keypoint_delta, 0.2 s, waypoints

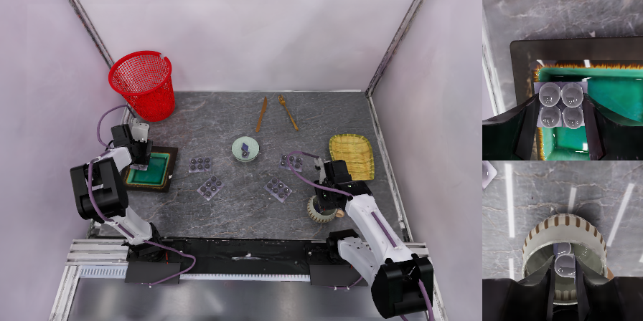R 257 898 326, -6 93 36, 99 0 17, 22. L -443 917 542, -13 80 58, 97 23 -9, 50. Camera 956, -3 87 49, 100 4 0

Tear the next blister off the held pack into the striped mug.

R500500500504500501495500500 L500500500493498501506502499
